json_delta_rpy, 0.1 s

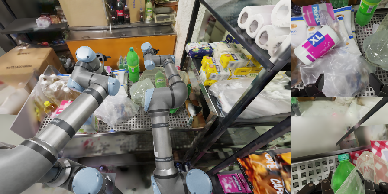R 923 -102 119, 31 -31 -90, -13 -95 28, 49. L 544 250 323, 42 0 -91, 0 -100 0, 87. Camera -120 -25 940, 65 2 -76, 1 -100 -2

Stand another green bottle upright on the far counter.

{"right": {"position": {"x": 0.6, "y": -0.4, "z": -0.3}, "rotation": {"roll": -0.3, "pitch": 0.1, "yaw": 0.6}}}
